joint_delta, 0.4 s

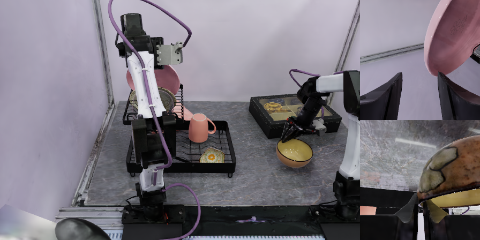R joints 4 105 76 -66 -20 75, 298 -192 89, -11 34 -94, -95 -31 0, 6. L joints 14 64 94 -56 26 96, 309 339 430, 88 -23 -40, -42 -2 -91, 43. Camera -625 226 790, 83 -1 -55, 0 -100 0

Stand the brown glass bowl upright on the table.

R505575550464505458494 L458512406628473484499
